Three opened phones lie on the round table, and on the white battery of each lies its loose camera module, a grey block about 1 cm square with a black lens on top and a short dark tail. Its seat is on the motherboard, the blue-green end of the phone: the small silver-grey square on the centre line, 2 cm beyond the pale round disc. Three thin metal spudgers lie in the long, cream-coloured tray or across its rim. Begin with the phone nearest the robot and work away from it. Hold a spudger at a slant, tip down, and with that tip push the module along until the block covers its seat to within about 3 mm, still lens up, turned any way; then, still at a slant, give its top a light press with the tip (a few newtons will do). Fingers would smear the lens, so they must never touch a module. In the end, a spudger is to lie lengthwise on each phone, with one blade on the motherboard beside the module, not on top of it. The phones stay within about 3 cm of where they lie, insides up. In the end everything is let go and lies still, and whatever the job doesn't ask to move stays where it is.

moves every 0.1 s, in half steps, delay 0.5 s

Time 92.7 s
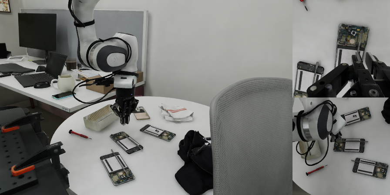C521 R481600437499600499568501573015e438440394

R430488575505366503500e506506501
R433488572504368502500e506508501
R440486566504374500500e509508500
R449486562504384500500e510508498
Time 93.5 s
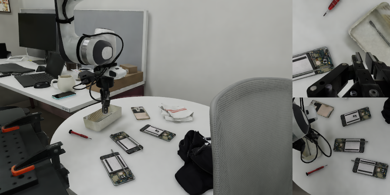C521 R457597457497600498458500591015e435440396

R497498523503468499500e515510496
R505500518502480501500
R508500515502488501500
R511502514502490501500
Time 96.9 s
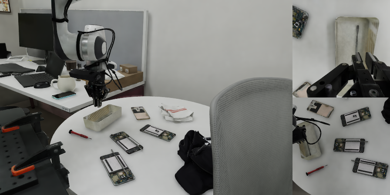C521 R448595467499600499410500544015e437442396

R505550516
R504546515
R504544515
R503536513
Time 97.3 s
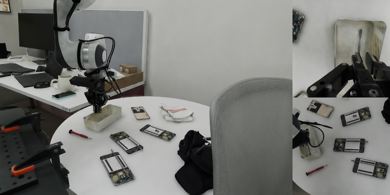C521 R447604466499600498410500543015e437447400

R503534513
R503530513
R503528513
R503528513
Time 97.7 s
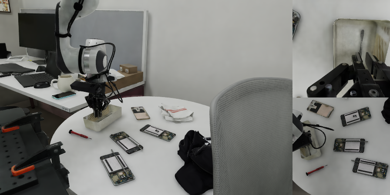C521 R447609466499600498410500543015e438452402

R503526513
R504526511
R502526510
R502524510
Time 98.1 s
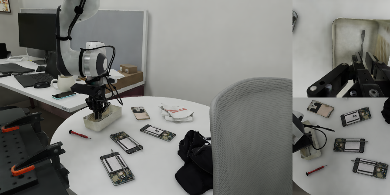C521 R448611466499600498410500543015e438454403

R502524510
R502524510
R502522510
R502522510
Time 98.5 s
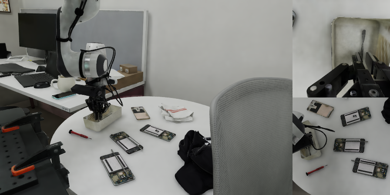C521 R448612467499600498410500543015e438455403

R502520510
R502520510
R503518508
R502514505
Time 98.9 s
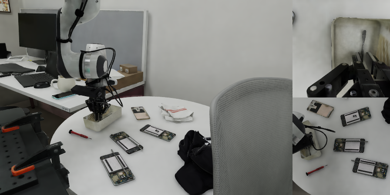C521 R448613467499600498410500543015e438456403

R502508505
hold
hold
hold
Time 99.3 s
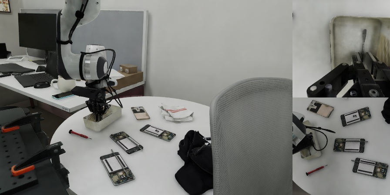C521 R448614467499600499410500544015e438457404

hold
hold
hold
hold
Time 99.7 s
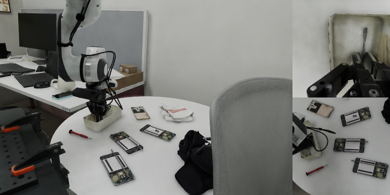C521 R448616468500600500410500544015e438458404

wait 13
R499500497
R499502497
R499504497
R499506497
R499506497500498500485
R499506497500498500485
R499506497500498500488
R499504497500498500495
R499504497500498500495
R499504497500500500495
R499504497
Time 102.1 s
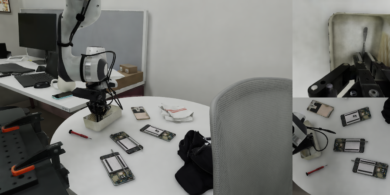C521 R448616468500600500410500544008e438458404

R499504497
R499504497
R499504497
R499484497
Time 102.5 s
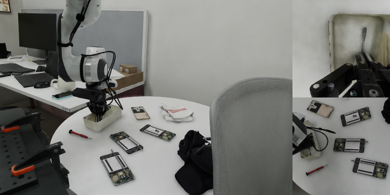C521 R448616468500600500410500544004e438458404

R499462497
R499430497
R499396497
R506372496505488498495
R516362490511476496495
R539378479513462495495
R556400472519452494495
R570426472522448495495
R576444473526446497495
R576458477527446500495
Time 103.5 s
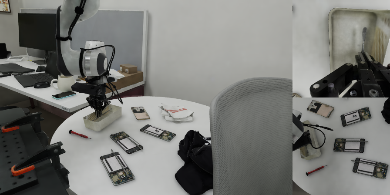C521 R448608470500600502409500542004e438453402

R577464484527446500495
R576470491529446501495
R576476495530446502495
R578480501531446504495
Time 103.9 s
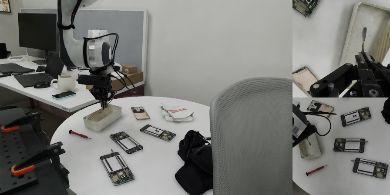C521 R457597468503599510402500521004e442444394

R584484506533446505495
R591486509532446507495
R595488511531446509495
R596488514530448511495
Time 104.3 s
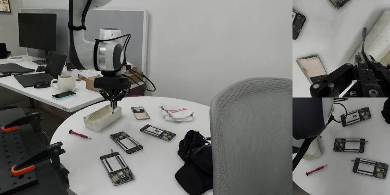C521 R468594464499598520400500495004e453446382

R595490516532448511495
R592498517531448513495
R588504517530450517495
R565502521524464514495
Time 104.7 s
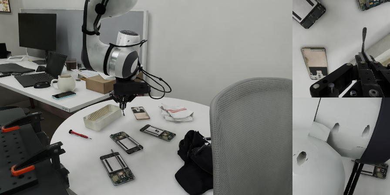C521 R478594461488594531405498469004e467455364

R556508523522466513495
R545512522521468512495
R543510521519468512495
R541502520518476509495
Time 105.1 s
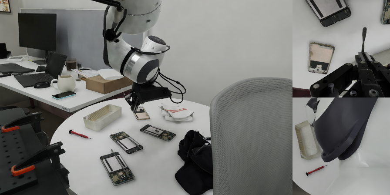C521 R491594459475590535416498445004e474470347

R537502520516480508496e497532534
R530498520514482507496e497518538
R527496518513482506495
R527496513510482503495
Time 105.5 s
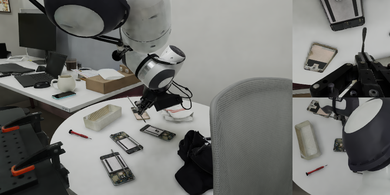C521 R497599458463585536427497431004e476483344

R526496511510484503495
R524496510509486504496
R524492510509488504496e495496538
R523488512508490502495e496488536
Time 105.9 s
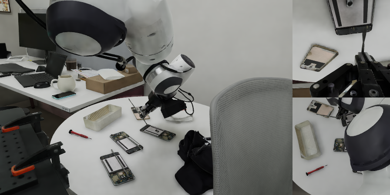C521 R499603459455581537434497425004e475490347

R523482512507492499495
R522476509505494498496
R523472507505494498495
R523472503505494498495e501474516
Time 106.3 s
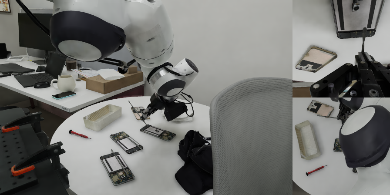C521 R499606459451580535439497421004e474493350

R521472502505496498496e500474513
R521472502504496497496
R520474501
R513478500
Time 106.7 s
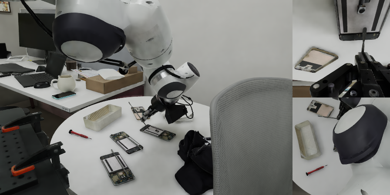C521 R499607461449578535441498420004e474494354

R505488498
R499496497
R496504496
R495506497
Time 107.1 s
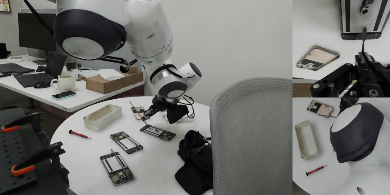C521 R501606461449578537441499419004e474493355

R495504497
R495502502
R495500502
R495500502
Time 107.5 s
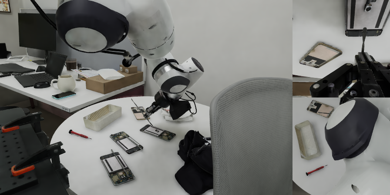C521 R503603461449579536442500418004e474490356

R496500503
R496500503
hold
hold
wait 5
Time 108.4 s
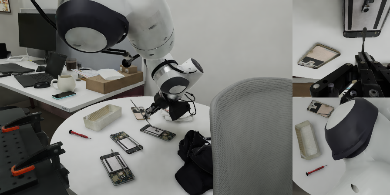C521 R502604460449578535443499418004e474490356

hold
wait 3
R503506499
R505510498
R508512497499500497496
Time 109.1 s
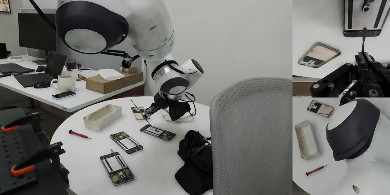C521 R502604461449578536442500418004e474491355

R513514497e496496516
R515516496498498495496e497494519
R518516495499498493496
R521514495497498492496
R522510495497498492496
R522508495496498494496
R521508495496498494496e496484527
R520506496496498494496e496484527
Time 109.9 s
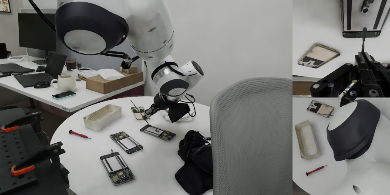C521 R502605460448577537442500419004e474491355

R520506496495498493496
R519502498495498493496
R519500498495498493496
R517500497494498495496
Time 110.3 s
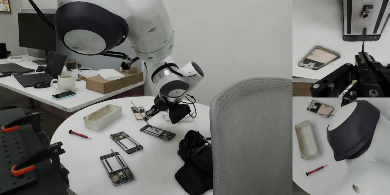C521 R503606460449578537442501419004e474491355

R514498498496498496496
R509498500
hold
R500502496
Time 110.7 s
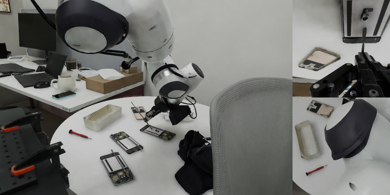C521 R503607459450578538441501419004e474491356

R498504495
R496502496
R496500498
R496500500
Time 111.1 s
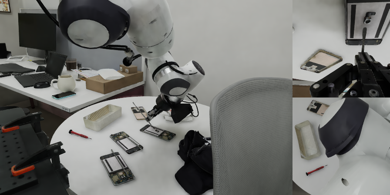C521 R505606460452580536442501419004e473489358

R496498500
R496498500
R496498500
hold
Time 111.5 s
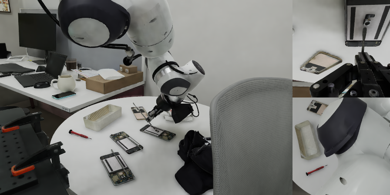C521 R506607459452580535442501418004e473489359

hold
hold
hold
R498500504
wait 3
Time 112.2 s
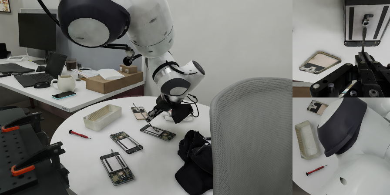C521 R505607459451580535442501418004e473489359

hold
hold
hold
R506500496
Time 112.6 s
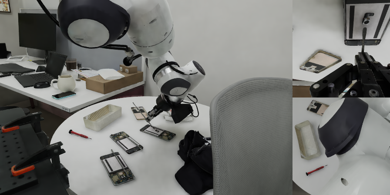C521 R505606459451579536442501418004e473489358

R511502492499498497496
R516502490
R513502491
R510502494
R506504496
R504504497
R504504497
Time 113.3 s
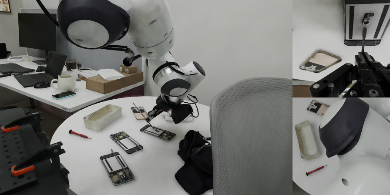C521 R505607459451579536442501418004e473489358

R504504497
R503504499
R503504499
R502504501
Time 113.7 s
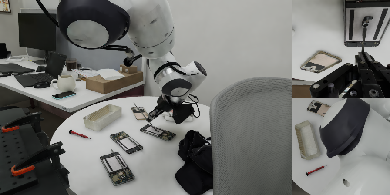C521 R506606458451579536442502418004e473489358

R502504501
hold
hold
hold
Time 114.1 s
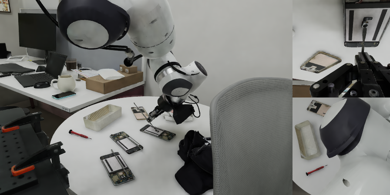C521 R507606458451579536442502418004e473489358

hold
hold
hold
hold
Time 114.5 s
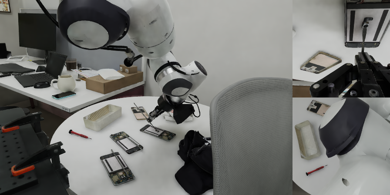C521 R507607458451580536443502418004e473490358

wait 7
R501490498
R500478500502502501496
R500470500
R497464501504502502496
R491462505503502504496
R485462508
R479462510504500506496
R473464514502500505496e502466501
R471466517501500507496e501466503
R472468515501500507496
R477470511
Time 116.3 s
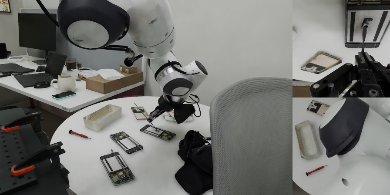C521 R508606458452580536443502418004e473490358

R484470505
R487470503
R488470501
R488470501
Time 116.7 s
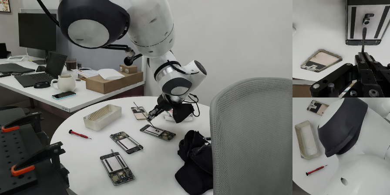C521 R506606459450579536443501418004e473489359

R489472499
R490480497
R493488496
R496496496
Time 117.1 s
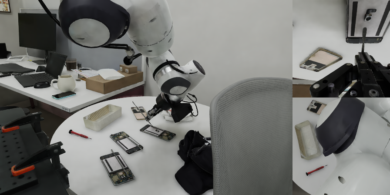C521 R505606460450579536443501418004e473489360

R497502496
hold
R502504501
R504502504
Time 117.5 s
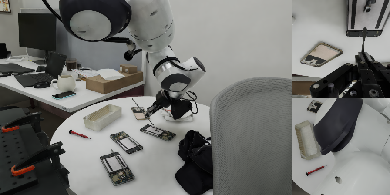C521 R504602461449578536443500418004e473486360

R504502506
R503502508
R504502506
R504502506
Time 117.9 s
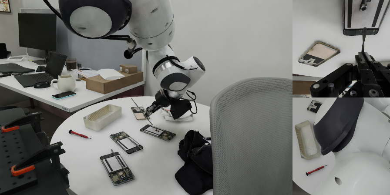C521 R503602460448578535443499418004e473485359

R504502506
R504502506
R504502506
R504502506
R504502506
R504502506
R504504504
R503504504
R501504503
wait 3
Re495478520
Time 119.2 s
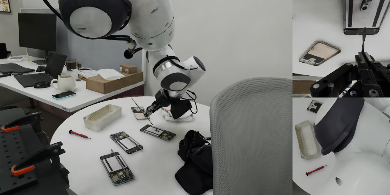C521 R503601460448578536443500418004e474485359

Re489460541
R502500496e482444564
R505496494496498496496e474434574
R508488493496498494496
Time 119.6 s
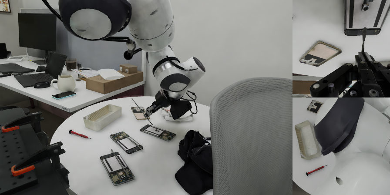C521 R503602460449578536443500418004e473486359

R505486494
R501492489
R495504484
R491512482
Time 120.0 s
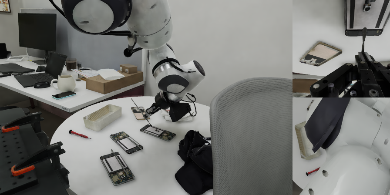C521 R503604461448576538442500419004e472483364

R489510490
R491504500
R495498506
R497496510
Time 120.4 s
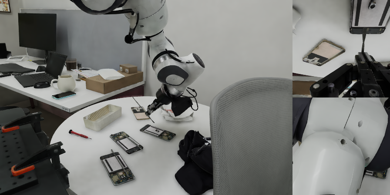C521 R505601462450579535443501418004e470477370

R499494511
R500494509
R500496504
hold
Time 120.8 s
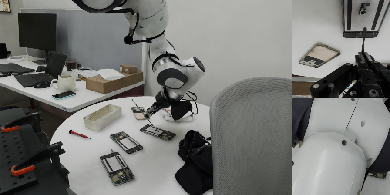C521 R504603459449578536442500418004e470477369

hold
hold
R503508499
R502514501498502499496
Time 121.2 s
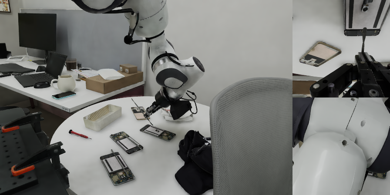C521 R503602460449578537443501418004e470477369

R504520502
R504526500
R504526500
R507528499496502498496
R510528498
R514526498
R514526498
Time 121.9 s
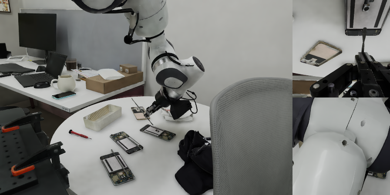C521 R503602460450578537442501418004e470477369

R516524499497502496496
R518522500
R515522501
R513520502
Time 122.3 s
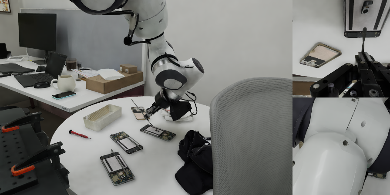C521 R503603460450578537442501419004e470478369

R511520501
R511520501
R510518503
R507514504
